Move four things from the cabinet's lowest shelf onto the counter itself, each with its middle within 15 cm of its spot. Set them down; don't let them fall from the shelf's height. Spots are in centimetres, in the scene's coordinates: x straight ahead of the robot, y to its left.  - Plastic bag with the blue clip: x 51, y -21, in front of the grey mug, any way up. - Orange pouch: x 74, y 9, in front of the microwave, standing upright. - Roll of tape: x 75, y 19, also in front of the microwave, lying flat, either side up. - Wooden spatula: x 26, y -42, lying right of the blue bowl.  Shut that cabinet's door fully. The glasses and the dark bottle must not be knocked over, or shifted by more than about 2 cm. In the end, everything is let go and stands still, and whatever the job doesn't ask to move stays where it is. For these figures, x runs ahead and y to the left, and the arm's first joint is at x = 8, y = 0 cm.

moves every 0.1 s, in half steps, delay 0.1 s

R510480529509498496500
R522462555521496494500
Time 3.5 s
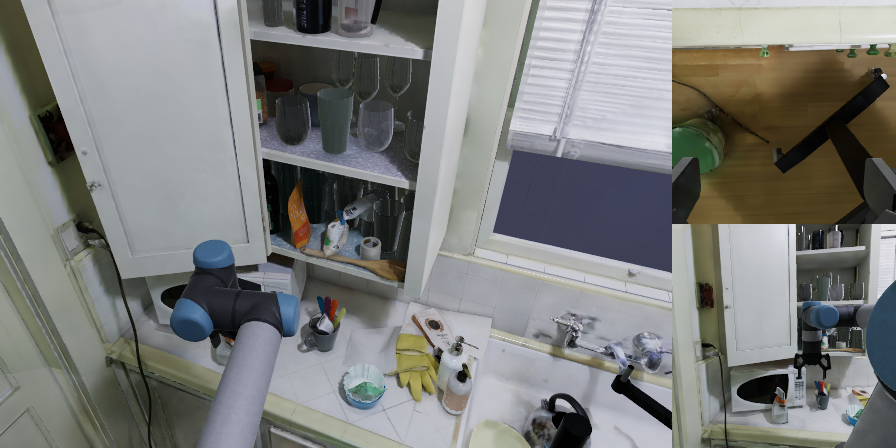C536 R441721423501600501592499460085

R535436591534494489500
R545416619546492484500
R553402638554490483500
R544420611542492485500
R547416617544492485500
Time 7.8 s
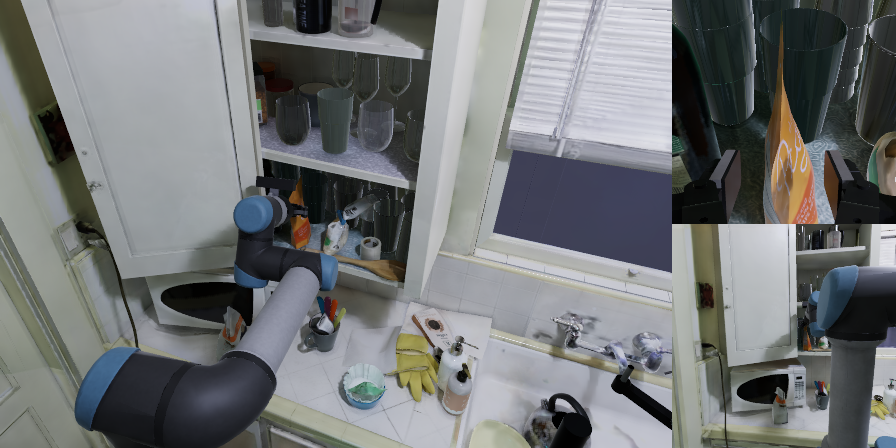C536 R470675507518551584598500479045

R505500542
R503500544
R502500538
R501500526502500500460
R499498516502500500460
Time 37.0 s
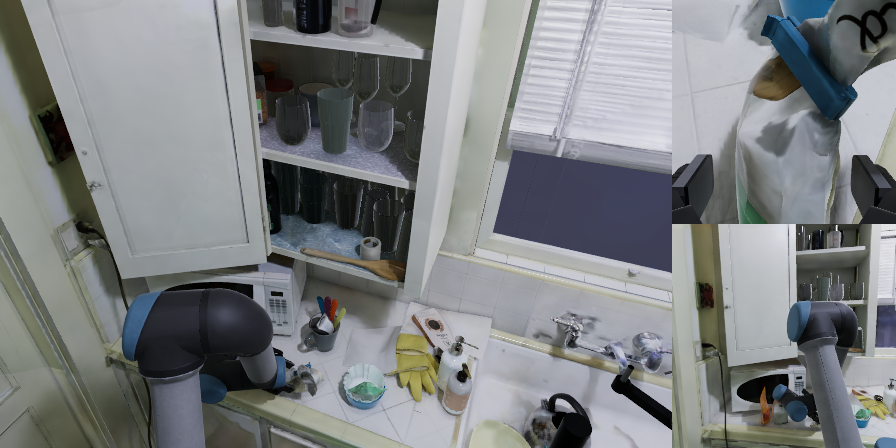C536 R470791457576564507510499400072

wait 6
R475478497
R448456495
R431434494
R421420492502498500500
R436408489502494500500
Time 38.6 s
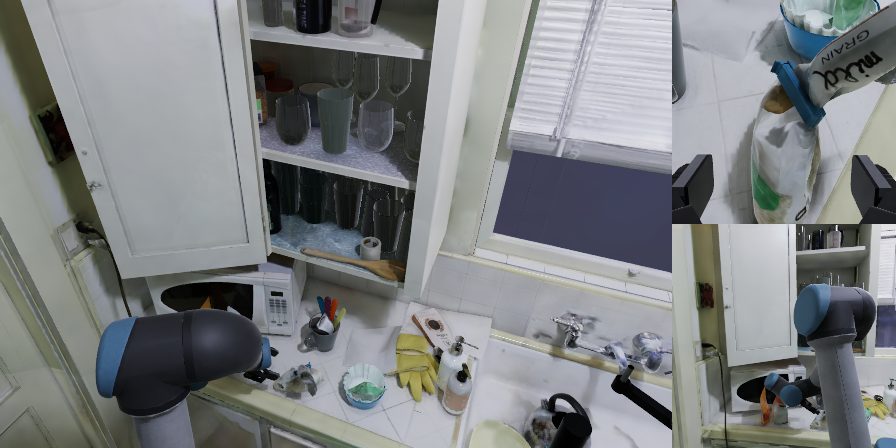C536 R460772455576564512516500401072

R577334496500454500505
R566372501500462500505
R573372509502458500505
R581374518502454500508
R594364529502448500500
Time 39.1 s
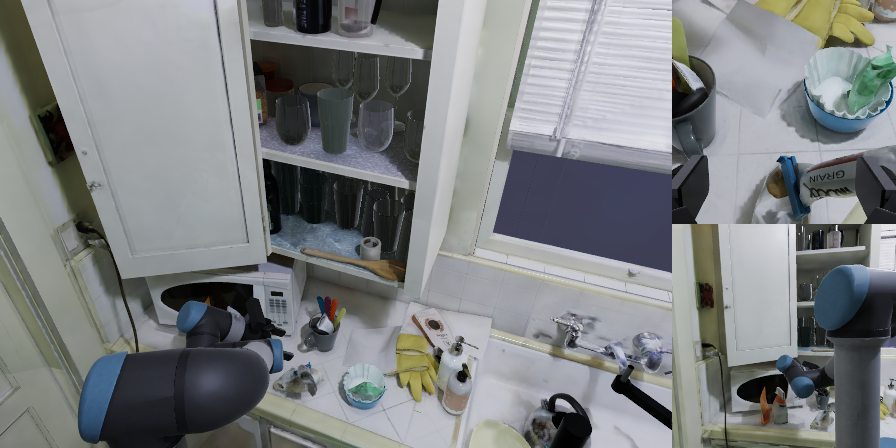C536 R470750455571565527535500407077

R604356540502446498506
R583388534502458498506
R586386539502460498500
R588384549502464498505
R597374562502466498500
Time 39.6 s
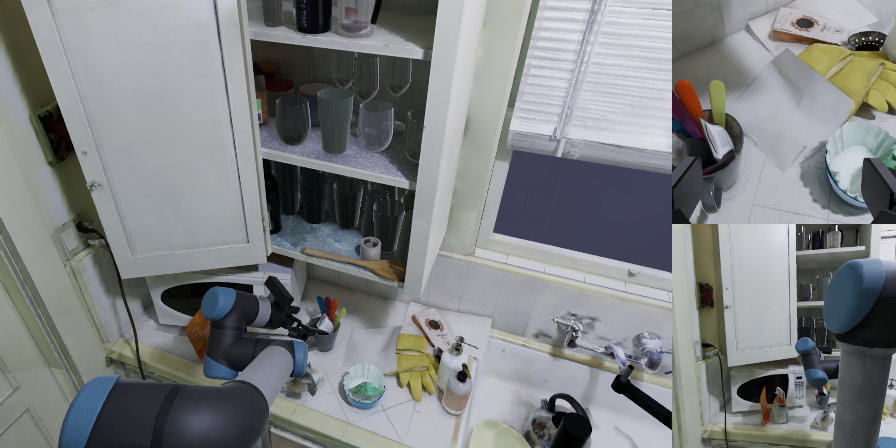C536 R483732460563565543557500418083

R604366576502470498500
R581394563502478498500
R582392569502482498500
R583392575500488500500
R590384588500492500500
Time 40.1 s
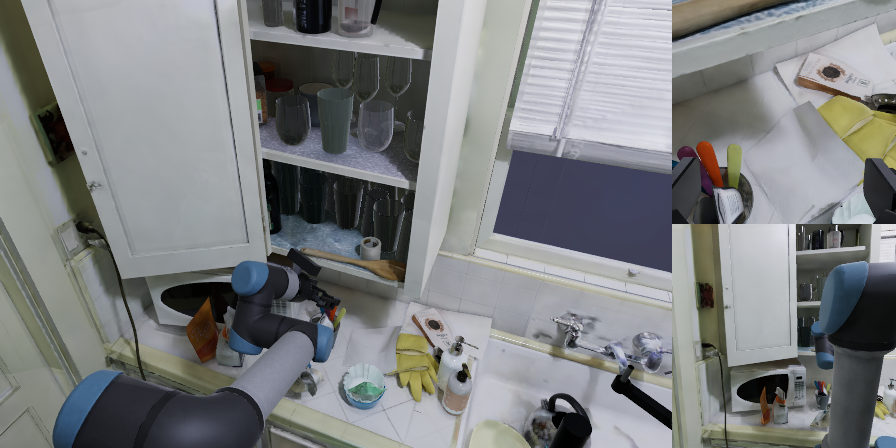C536 R496715470556564552568500426085

R598380598
R576406578
R578406582500496500500
R568418572
R565424568
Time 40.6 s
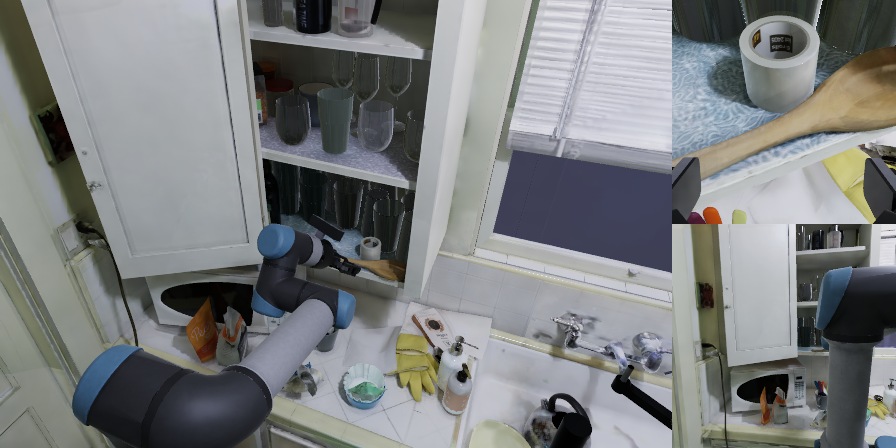C536 R509699483555564553570500428085

R549444549
R534464534
R518480519
R510490510
R505496505
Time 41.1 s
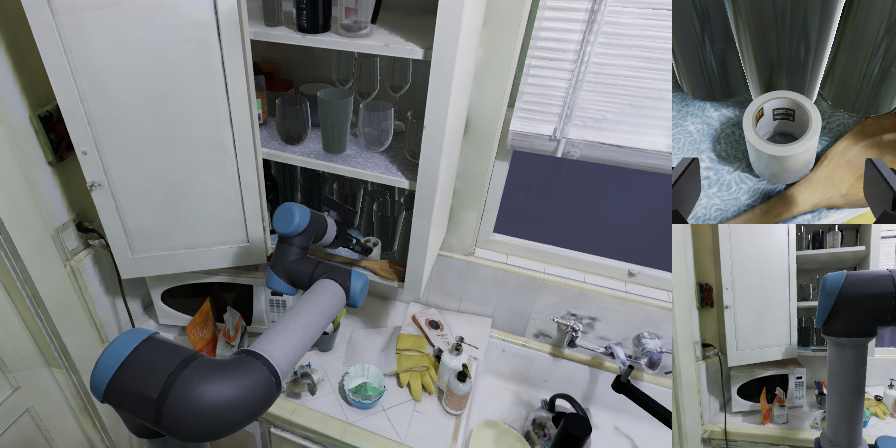C536 R515691490554564554571500429085

hold
hold
hold
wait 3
R505510505500500500493
R511518512500500500493
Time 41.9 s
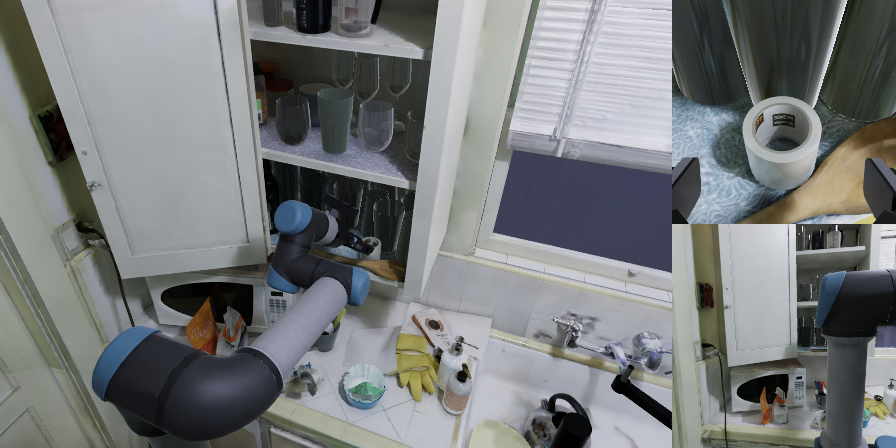C536 R516691491554564554571500429085

R516526517500500500493
R519530521
R518528519
R518528519
R518526517
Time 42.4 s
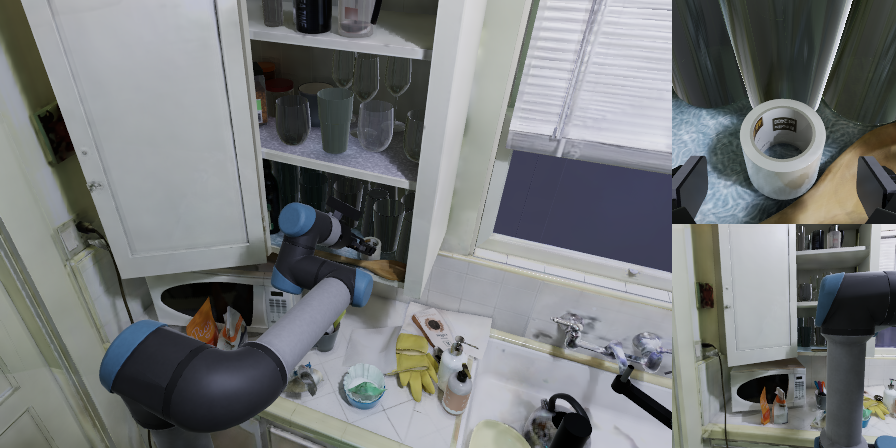C536 R518694493554564554571500429078

R518524517
R516522517
R515520515
R515518515
R513516514
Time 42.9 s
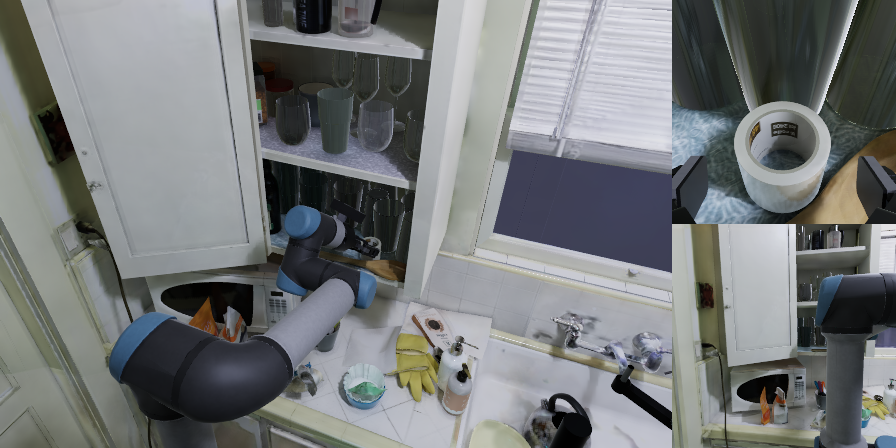C536 R521698495554565554571500429078

R513514514
R510510510
R508508509
R508508509
R508508509
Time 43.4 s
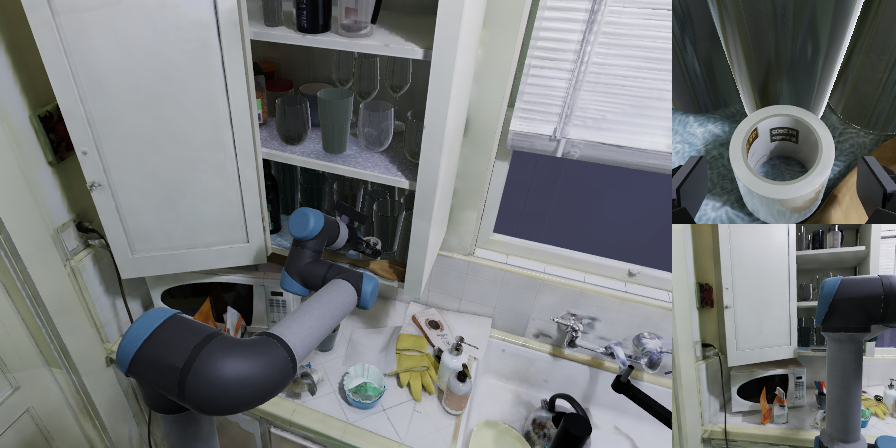C536 R522700497554565554571500429078

R508506509
R508506509
R508506507
R506504507
R505504505
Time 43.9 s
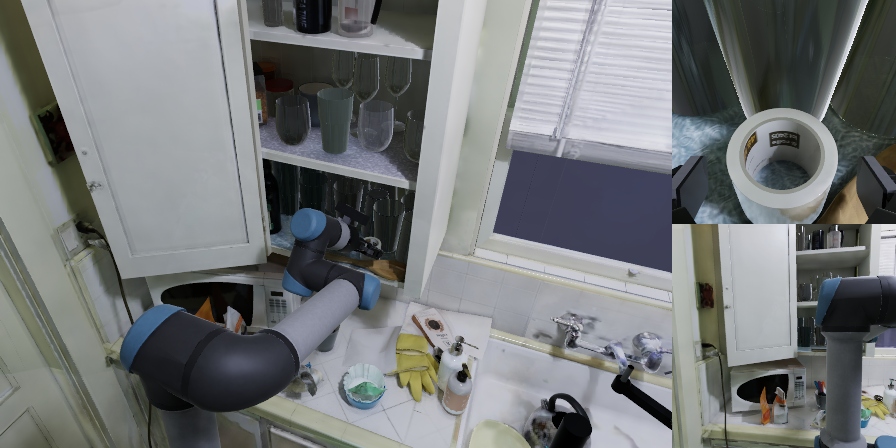C536 R524701498554565554571500429078

R505504505
R505504505
R505504505
R505504505
R505504505
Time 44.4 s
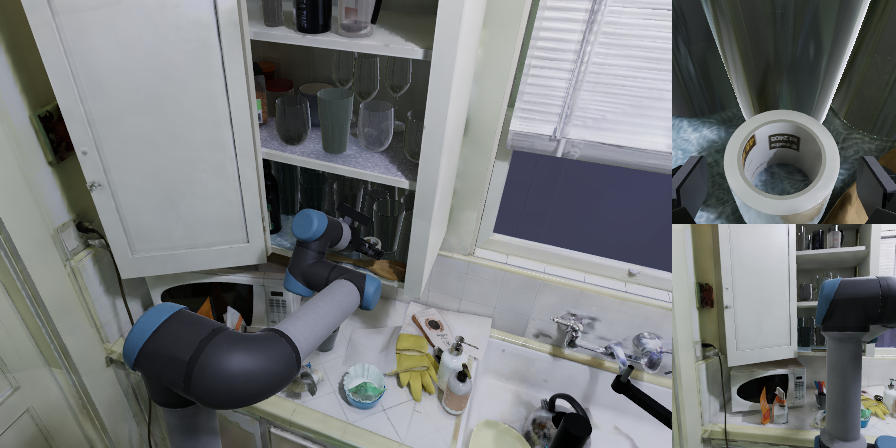C536 R524702499554565554571500429078

R505504505
R506502507
R506502507
R505502505
R503502504
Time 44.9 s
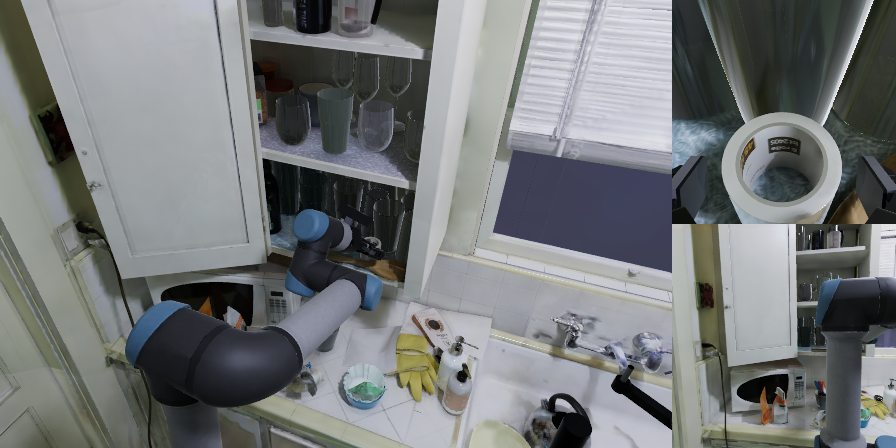C536 R525703500554565554571500429078

hold
hold
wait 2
R500500500500500500460
R500500500500500500460
R500500500500500500460
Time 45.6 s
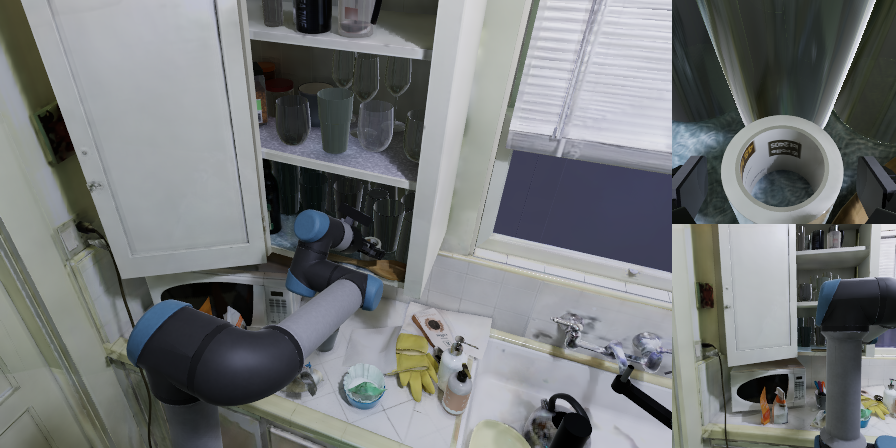C536 R525703500554564554571500429077

hold
R500500500500500500460
R500500500500500500460
R500500500500500500460
R500500500500500500460
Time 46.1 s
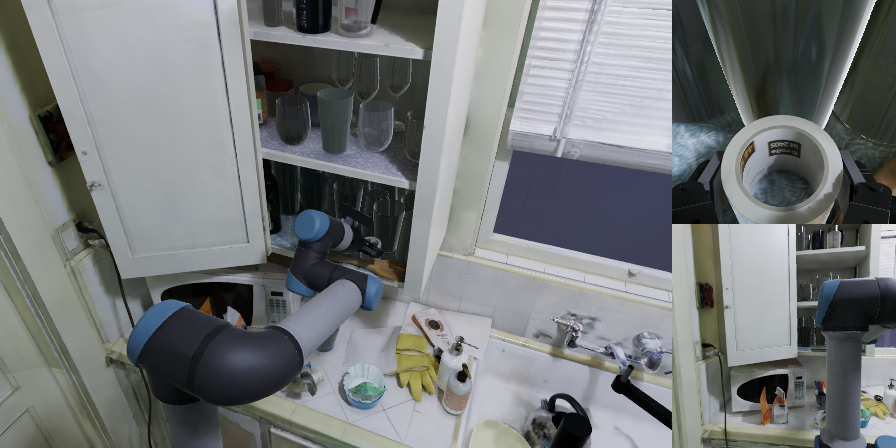C536 R525703500554564554571500429053

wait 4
R500484498
R498470498
R490456490
R482446483
R462432463
R444420446502498500490
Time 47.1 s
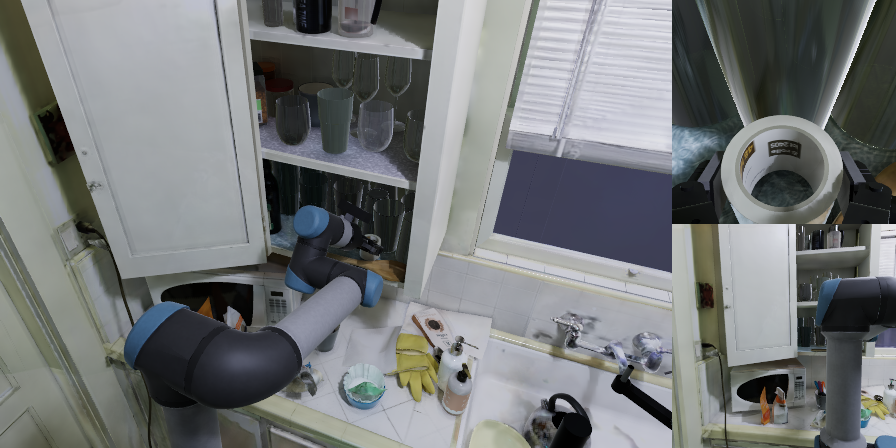C536 R525700499554565554571500429053

R426406428502490500490
R413396416502482500490
R404394410500472500490
R399392407500466500490
R409406415500466500490
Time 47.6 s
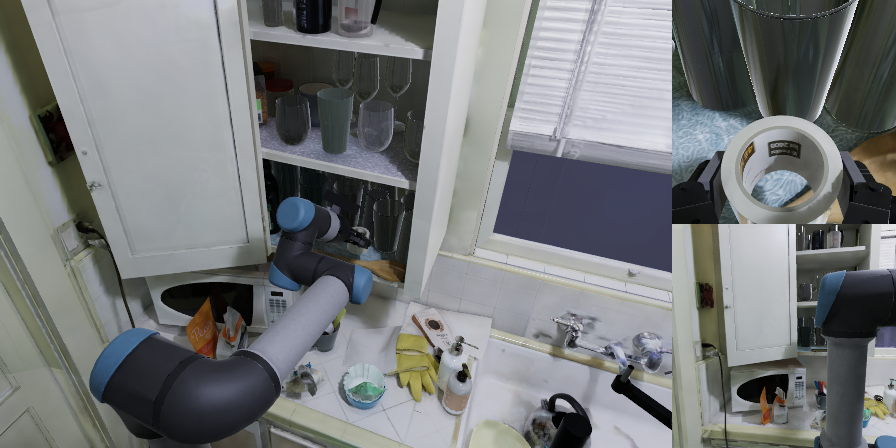C536 R514686489551564557575500434053

R421420425500468500490
R444444446500476500490
R464466465500484500490
R479482480500492500490
R489492488
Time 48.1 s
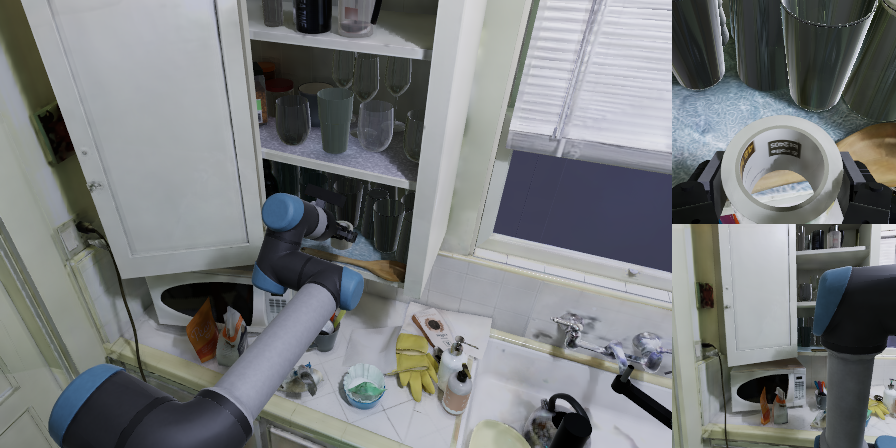C536 R504675480542564564584500445053

R494496493
R497498495
R497498496
hold
hold
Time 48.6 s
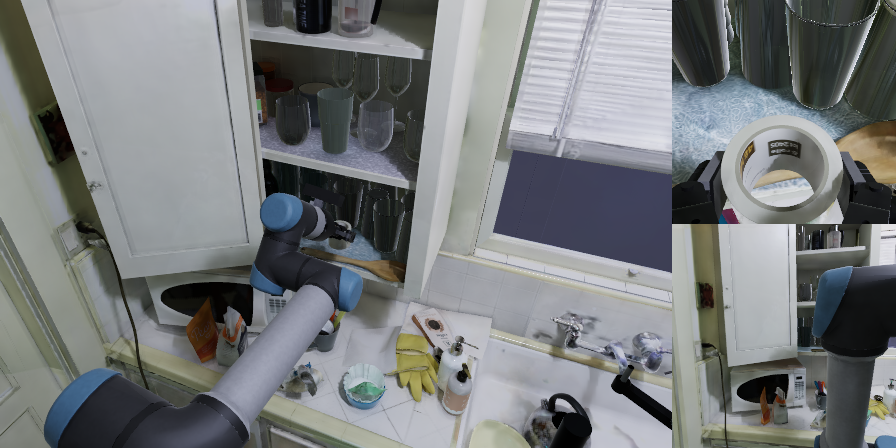C536 R503674479541564565584500446053

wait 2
R493506504
R473520510498500502490
R445542520497498505490
R407568532495496507490
R365596540494496509490
R323622541492494510490
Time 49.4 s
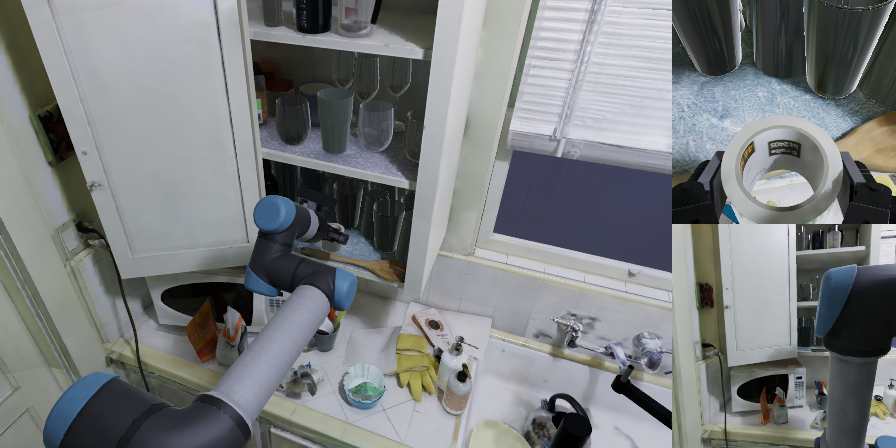C536 R497678481540566564585501447053

R283644537490494510490
R321616525491496508490
R298628511491494508490
R274640494491494506490
R316614491493494504490
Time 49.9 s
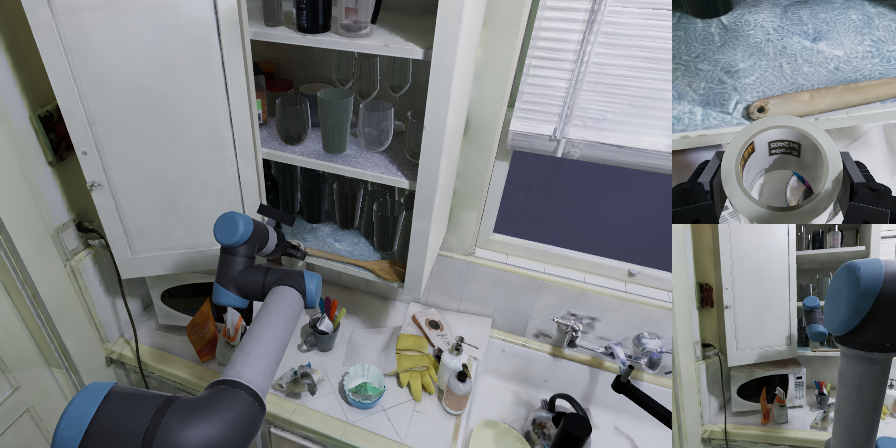C536 R470696485535570562586503449053

R286628471494494501490
R264638447496492499490
R310612452496494499490
R289622428497492496490
R280628403501490496490
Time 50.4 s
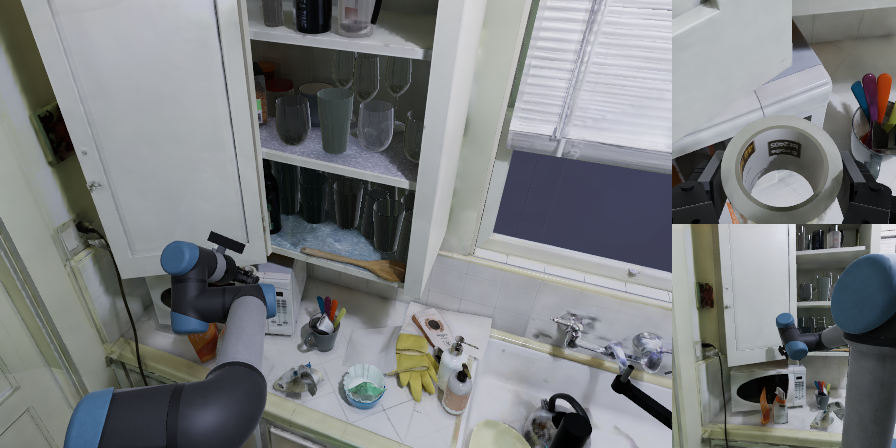C536 R438715481532573561588502452053

R323602416501492496490
R314608394505490495490
R315608375507490492490
R312610353509488492490
R354586379507490494490
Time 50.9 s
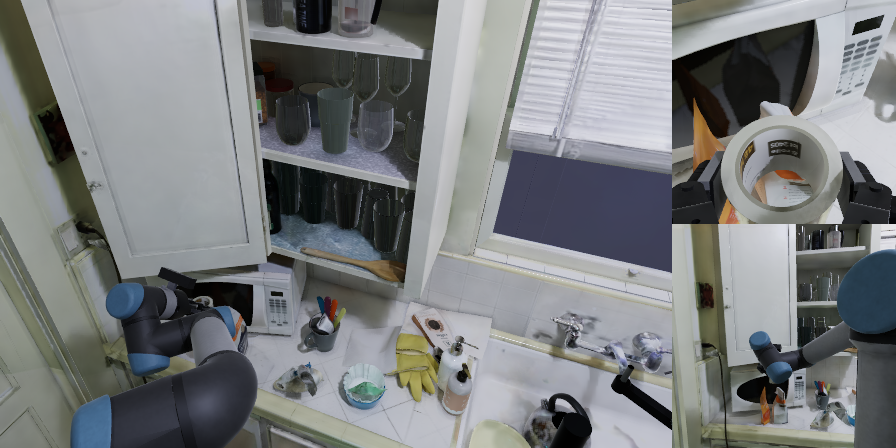C536 R409731466531571563590500456053

R366580375509488494490
R385572377511488496490
R395566379511488496490
R412558390511490496490
R435544413509492496490
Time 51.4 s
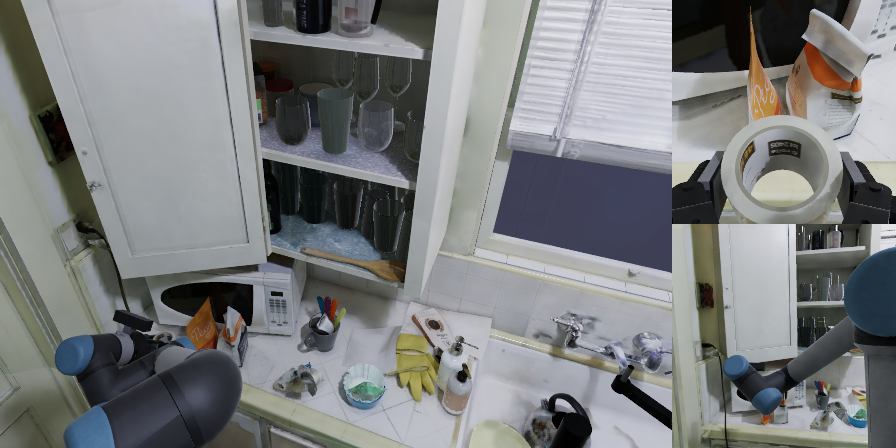C536 R389743447529567568592500462053

R457530441505494497490
R475518466
R486510482
R492506493
R495506497
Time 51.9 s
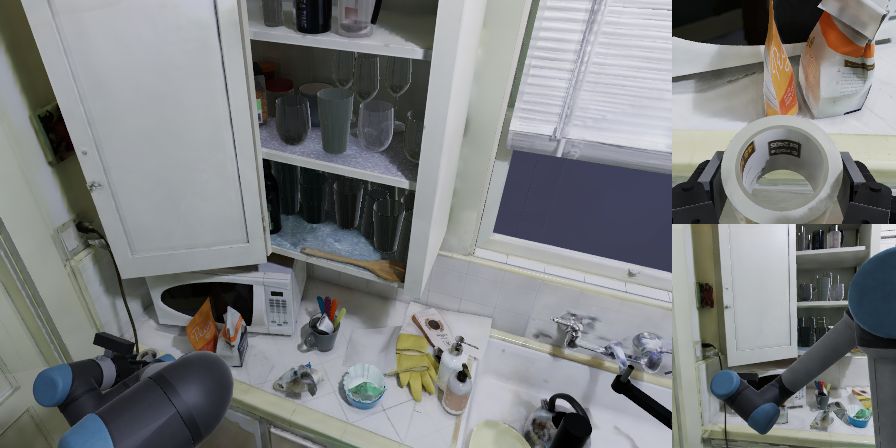C536 R382747438527564571593500464053

R498504498
R498504500
hold
hold
hold
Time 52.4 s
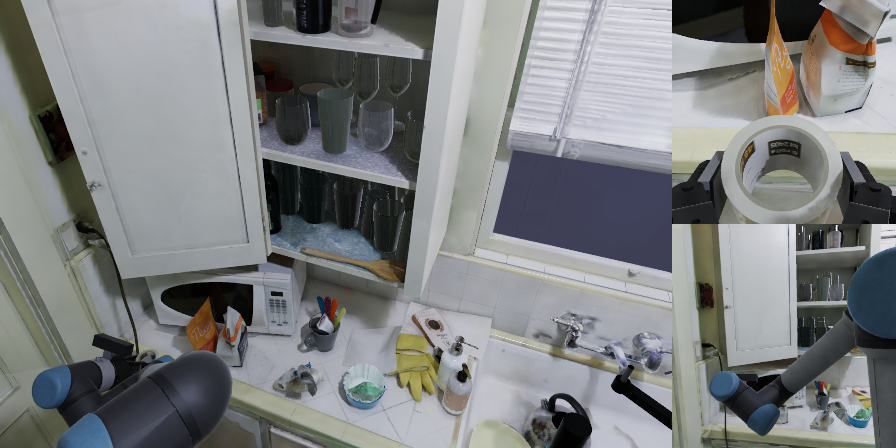C536 R382748438528564571593499465053

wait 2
R495504513
R481520547
R463548596
R448582652498498502490
R442620700498496502490
R453604669
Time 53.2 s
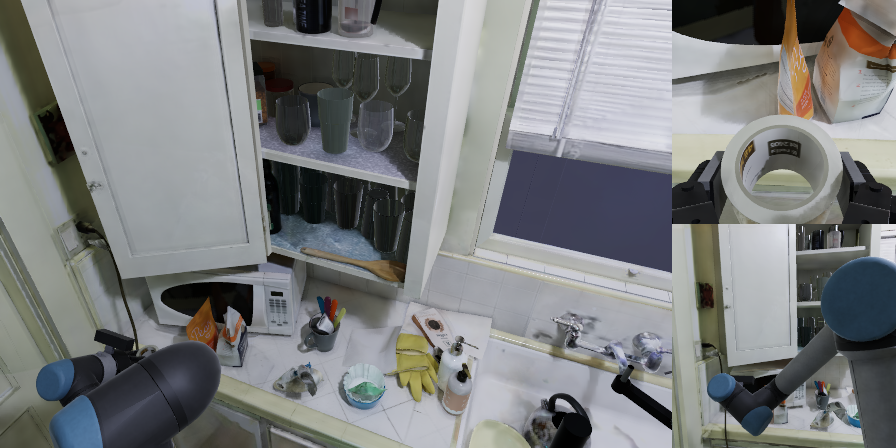C536 R378753447527565571594499465053

R462630690500494502490
R476650697
R486624658
R497638660502496500490
R505634642
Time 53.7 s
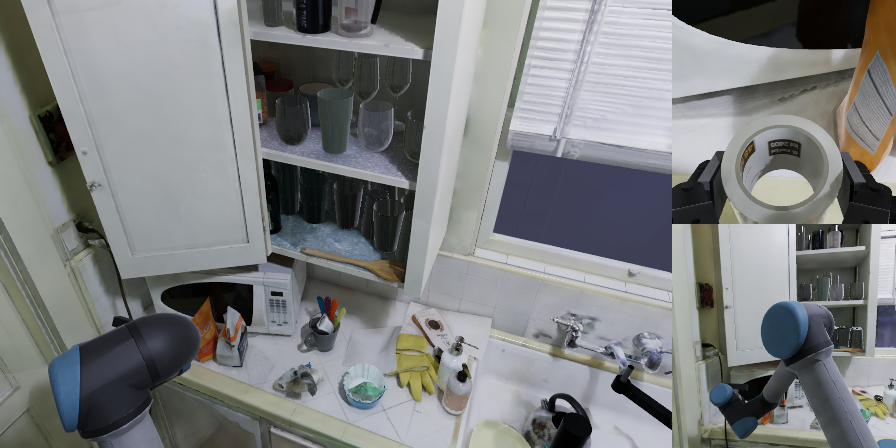C536 R372772475525565572594500467053

R508614617502496500490
R509584584
R507552552
R504528528
R501512516
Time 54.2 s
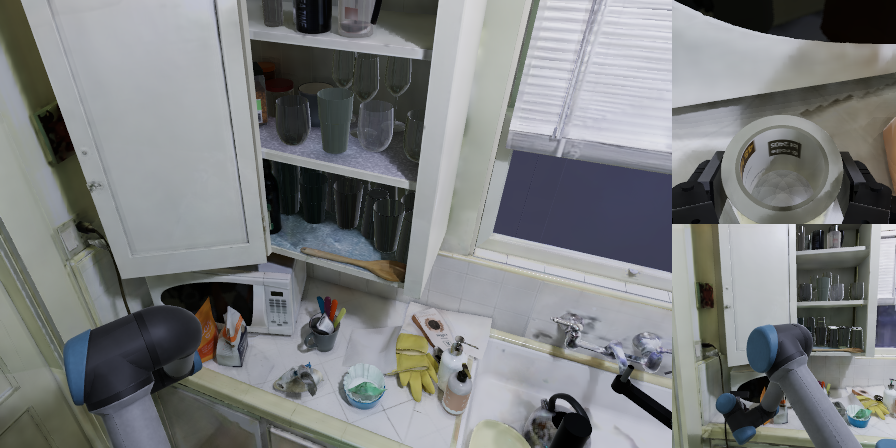C536 R373787490524564573595500468053

R500506508
R501502506
hold
hold
hold
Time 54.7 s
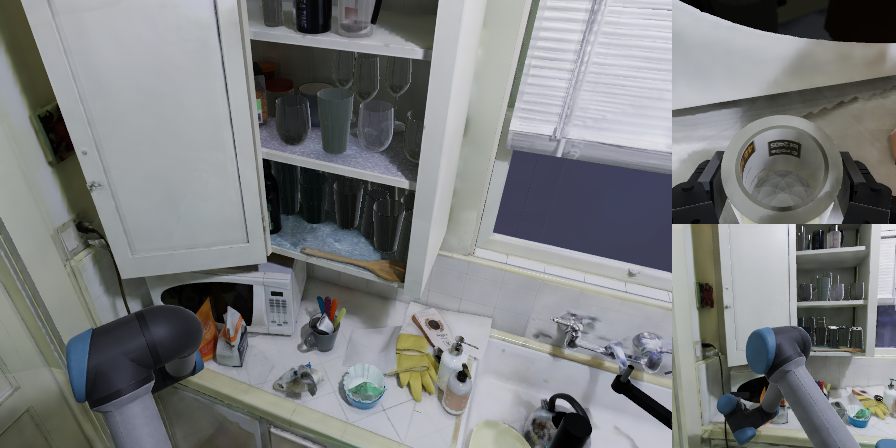C536 R373789492524564573595500469053

hold
R500498498
R500498498
hold
hold
hold
R500496498
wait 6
R504510507
R507518515
R511526522
R511530522
R508530521500498500490
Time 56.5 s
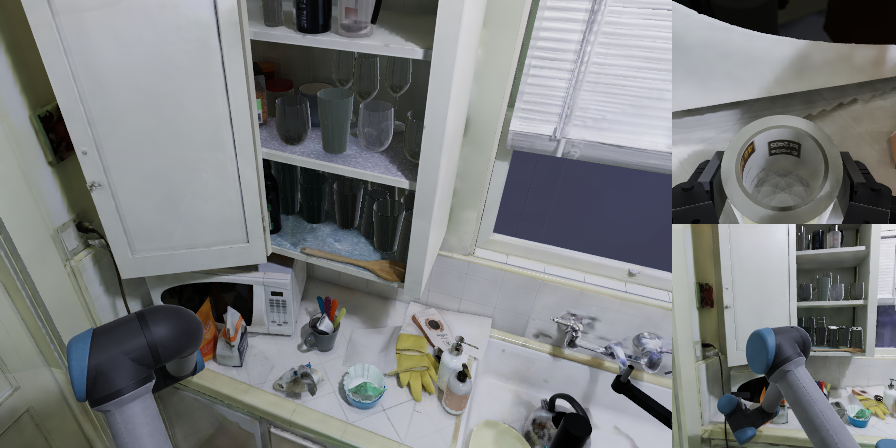C536 R374789493524564573595500469053

R507524515500498500515
R504518511500498500515
R504514507500498500515
R501512506500500500515
R501510504500500500510
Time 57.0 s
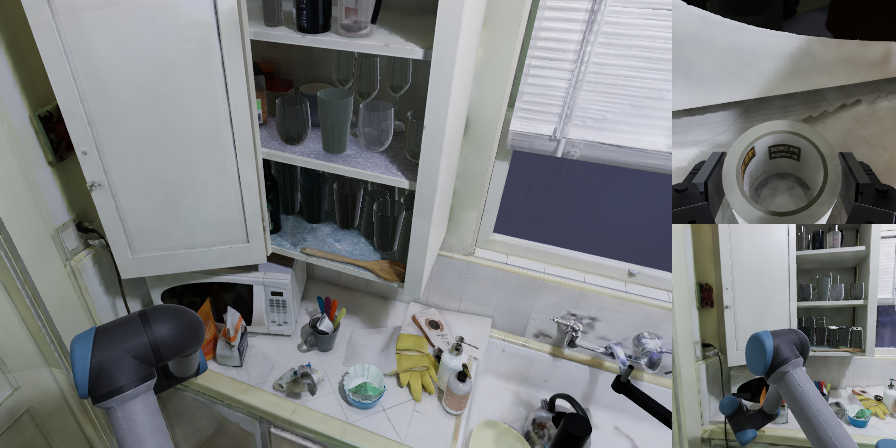C536 R375792495523564573595500469063

R501508504
R501508504
R500506502
R500504502
hold
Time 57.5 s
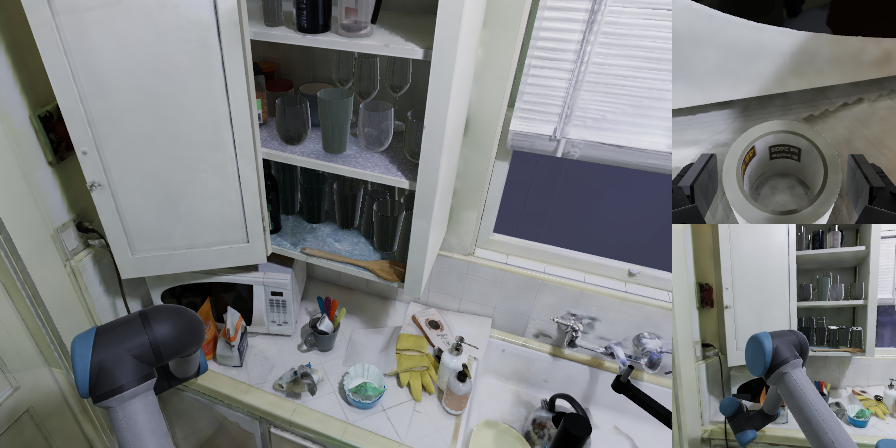C536 R375793495523564573595500469068

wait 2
R492476473
R485454448
R483428418500504500500
R484408395500510500500
R501396377501524504500
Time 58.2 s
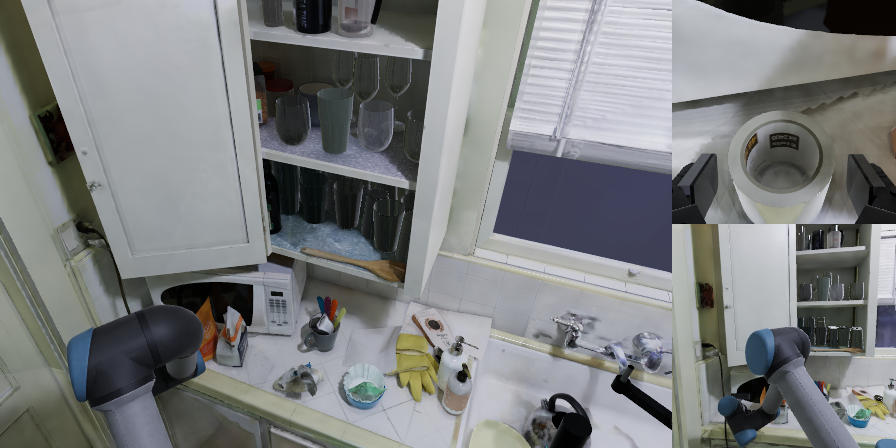C536 R374789491524564573595500469068

R517390368503538505500
R537388366504548507500
R550386365506554509500
R544412397506542507500
R557410411505542505500
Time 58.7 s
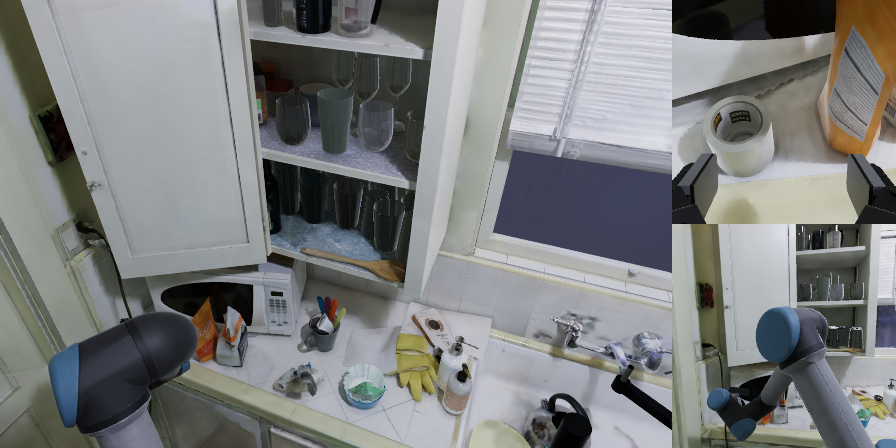C536 R376774472535565568587503451068

R572408422505540505500
R598398439505540505500
R618386451505540505500
R639382471505536505493
R613408483503526504493
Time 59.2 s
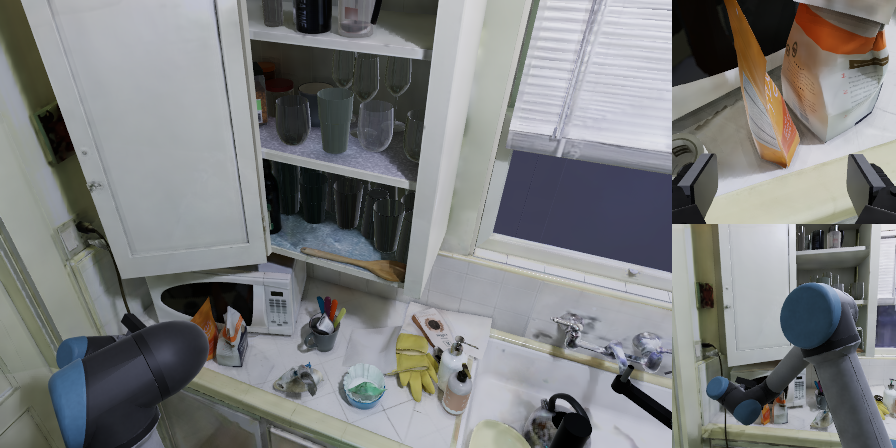C536 R388760462547564561575507434068

R620410496503524504493
R628410504503522504490
R642402513503522504500
R653394517503522504495
R621416514500518502495
